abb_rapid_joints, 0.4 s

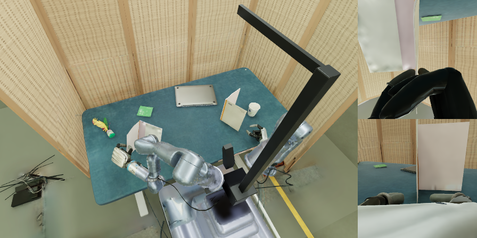R joints 13 -115 -12 -76 -38 110 52, 278 -321 80, 87 49 1, 49 -87 -2, 36, tips -10 93 117, -29 127 145, -33 74 91, -46 79 77, -59 77 63. L joints -57 -104 44 -91 -16 110 -77, 373 417 157, 77 -61 -21, 63 78 6, 4, tips 3 109 96, 25 116 126, 34 86 85, 42 90 61, 54 91 47. Camera -273 363 1172, 57 -22 -80, -35 -94 1
T_ROB_R: MoveAbsJ [13.0,-114.7,-11.7,-75.6,-37.6,110.3,51.6], vmax, fine, tool0;
T_ROB_R: g_MoveTo 36.2;
T_ROB_R: Set_thumb [-10.4,93.0,116.7];
T_ROB_R: Set_index [-29.4,126.9,144.9];
T_ROB_R: Set_middle [-33.3,73.7,91.0];
T_ROB_R: Set_ring [-46.1,78.7,77.2];
T_ROB_R: Set_little [-58.6,77.3,62.9];
T_ROB_L: MoveAbsJ [-57.1,-104.1,43.9,-90.5,-16.4,109.6,-77.5], vmax, fine, tool0;
T_ROB_L: g_MoveTo 3.9;
T_ROB_L: Set_thumb [2.7,109.0,95.9];
T_ROB_L: Set_index [25.4,115.6,126.3];
T_ROB_L: Set_middle [33.6,86.0,85.2];
T_ROB_L: Set_ring [41.6,90.1,61.4];
T_ROB_L: Set_little [54.5,90.8,47.3];

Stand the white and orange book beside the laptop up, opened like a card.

T_ROB_R: g_MoveTo 43.4;
T_ROB_R: Set_thumb [-10.3,93.4,116.2];
T_ROB_R: Set_index [-29.4,126.1,144.8];
T_ROB_L: MoveAbsJ [-43.2,-108.3,46.5,-70.0,-8.3,103.9,-86.8], vmax, fine, tool0;
T_ROB_L: g_MoveTo 0.0;
T_ROB_L: Set_thumb [2.7,108.9,96.0];
